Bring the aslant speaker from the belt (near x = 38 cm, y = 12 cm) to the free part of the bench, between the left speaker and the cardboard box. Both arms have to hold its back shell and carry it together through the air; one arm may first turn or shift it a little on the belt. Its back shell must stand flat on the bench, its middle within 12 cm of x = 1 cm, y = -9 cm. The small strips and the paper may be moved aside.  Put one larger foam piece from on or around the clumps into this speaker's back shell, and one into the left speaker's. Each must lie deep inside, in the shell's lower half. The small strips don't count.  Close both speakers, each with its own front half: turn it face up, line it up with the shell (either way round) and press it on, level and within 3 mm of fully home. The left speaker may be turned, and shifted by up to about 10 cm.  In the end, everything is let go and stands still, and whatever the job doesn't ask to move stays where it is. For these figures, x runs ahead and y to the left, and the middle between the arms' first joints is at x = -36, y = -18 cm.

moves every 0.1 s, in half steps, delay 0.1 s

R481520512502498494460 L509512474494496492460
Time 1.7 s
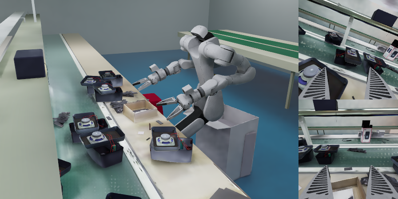C520 R472661755412536469467501594119e630623791 L513661634411534471460467585119e664622702

R463538527505496491460 L519526447489494483460
R454542528505494491460 L518528438487492483474e504528446
R453542526503494491470 L516526438486492485500e508528435
R453544526504494489479 L516528442485494482500
R453542526504494489500 L516528444487494483500
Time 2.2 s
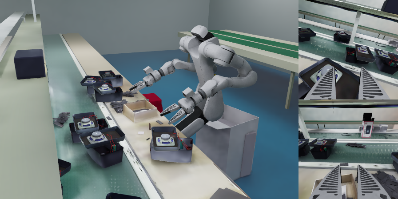C520 R463671762416544468464500593047e617638793 L518668621418542462451481585075e664627694

R451542525504494489500 L518528438487494483500e491532448
R450544527506494489500 L519530435486492480500e489530441
R452542528505496491500e421536538 L514528441485494482500
R451542529505496491500 L506514466493498491500
R452544534506494489500 L503504486
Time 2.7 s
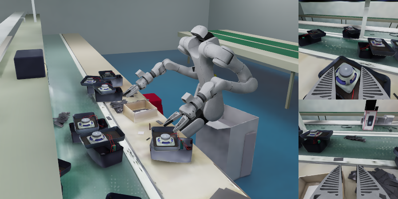C520 R451682769423553466460500592044e598651800 L523675607427549452444498583075e661634683

R456540527504494489500
R471524517503496492500
R476518515504498495500
R478520515504498495500 Le505496487
R480520514 Le507494486
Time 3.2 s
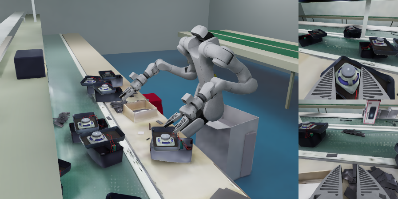C520 R443691775428560466457500590044e583655807 L523675606427550452444498583075e661634682

R483518511501498496500 L503500497
R484512509
R487508506501498496500
R490508505
R492508504
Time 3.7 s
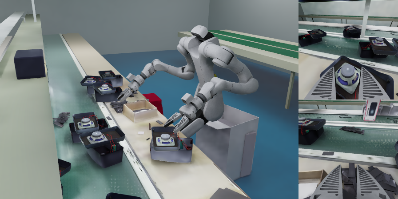C520 R439694778430562466456500590044e578655809 L523675606428550452444499583075e661634681

R495508502501498498500
R493506502e486496514
R491506501 Le505494485
R493504502 Le506494483
hold
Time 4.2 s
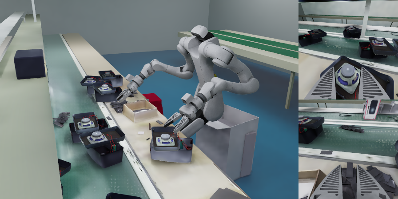C520 R438696779431564466455500589044e576655811 L523675606428550452444499583075e662633680

hold
hold
hold
hold
hold
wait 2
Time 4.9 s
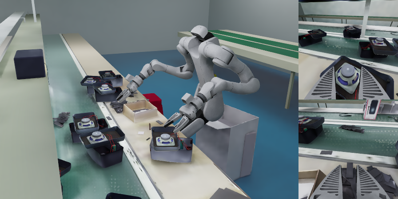C520 R438696779431563465455500589044e575655811 L523675606428550452444499583075e662633679

R489514496501502498492 L495506496
R477528494501506498492 L490512492
R472534496500508500495 L486512491
R471534498500508500500 L484512492
R481520500 L489506496
R490510503 L489506494
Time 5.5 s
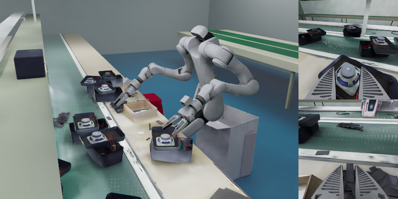C520 R433703777430564468459501591035e572657807 L521678605428550452444499583075e660635677

R495512502 L488510492
R495516502 L487512489
R495516502 L485510488
R496508505502500501492 L486510491e490510480
R499502504502500501492 L488508492e494506481
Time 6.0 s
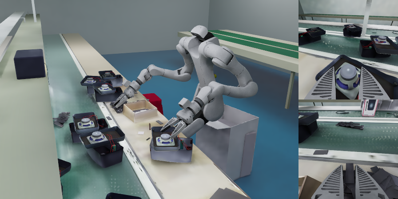C520 R431706776430564468459501591033e572658806 L519681602428550452444499583075e658638675

R499500504 L489506496
L492502499
R501502504 L491504501
R501504504 L490506499
R501506503 L491506497
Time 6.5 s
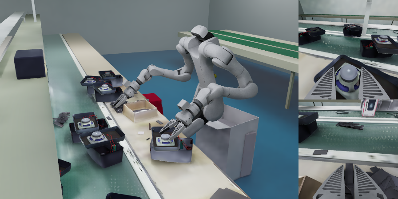C520 R431706776430564468459500591027e572658806 L518683601428550452444499583075e657639672

R502508501 L491504497
R502506501501502498473 L494500498498500499460
R501504503500502500473 L496498499498500499460
R501502503500500500483 L498498499500500500460
R502500501500500500483 L498500499500500500460
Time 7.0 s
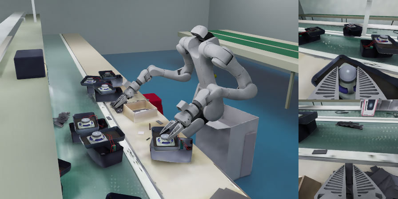C520 R431707776429564469460500591018e572658806 L516684601428550452444499583052e656640671

R503502503501500498483 L498500499500500500460
R503502503 L498498499500500500460
hold
hold
hold
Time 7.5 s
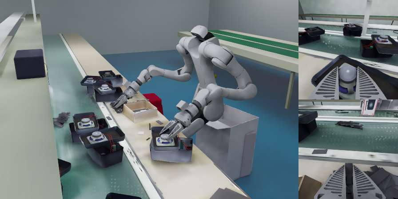C520 R431707777430564469459500591018e572658806 L516684601428550452444499583052e656640671

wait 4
R500470500496494505490 L510488497500504500490
R501440498495486509490 L518476496500508500490
R500448494497488508490 L515482505500508500490
R509450482495484507490 L520490509500518500490
R515440469493478508490 L530490506502526501490
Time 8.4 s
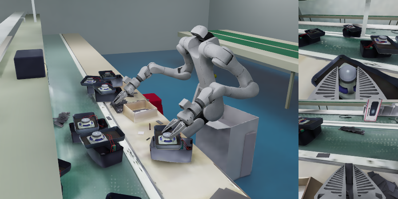C520 R431698777430560462453500588018e572656811 L519680599426550455448500586052e660636671

R512452477495482507490 L527498503501520498490
R522472463496480505490 L523504506503520499490
R532476446496474505490 L525502507502526501490
R535478444497474503490 L530504504500526500490
R537482445497476503490 L527504507502524501490
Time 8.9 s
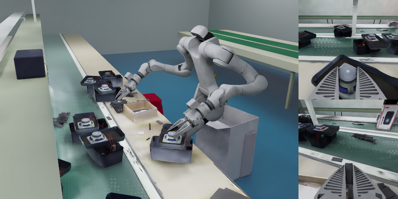C520 R438688766437556446435501576018e573652818 L527679599418550473469500595052e669622666

R539482439497474503490 L528504506502526501490
R539484438497474503490 L526502505502524501490
R540484436497474503490 L526502505500524500490
R542484434495474502490 L523500506500526500490
R542484434495474502490 L525502502500526500490
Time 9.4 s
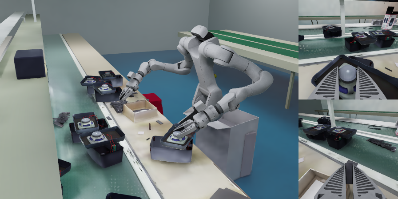C520 R446684754447553433422500562018e572649822 L533679600414550490488500599052e672614661

R540486436497476501490 L525502502502524501490
R540488436497476501490 L524500504500524500490
R541482432497476503490 L522498504500526500490
R541482432497480503490 L520502503500524500490
R542484430497482501490 L518506502500520500490
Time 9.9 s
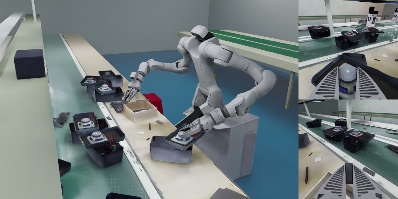C520 R457681738461551423411500545018e569648824 L539679601414550509510499599052e672610653

R541486432497482501490 L516506502500520500490
R542488434498484499490 L509508499499512502490
R542490434498486499490 L501512498
R541490434498488499490 L497516503
R540492436499490502490 L497508501
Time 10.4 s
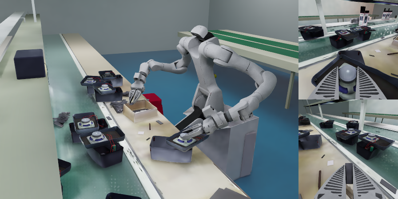C520 R467679722472550418405500532018e566648824 L542682601415550518520499598052e670610647

R540492436499490502490 Le498492489
R537494437500490500490 Le500490489
R535494438502490501490 L501500503500502500519
R535492438502492501490 L499500502500502500519
R537492439499492502490 L499498502502500501518
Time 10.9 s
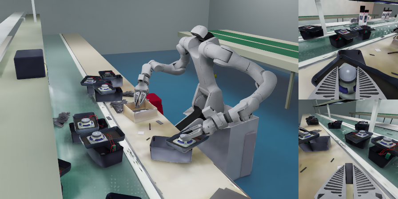C520 R479678704481551416403501523018e562650821 L541683601415550518521500598065e669610646

R537492439499490502490 L499500502502500501505
R535492436500490500490
R533490437502492501490
R532490439501492503490
R533490437499492502490
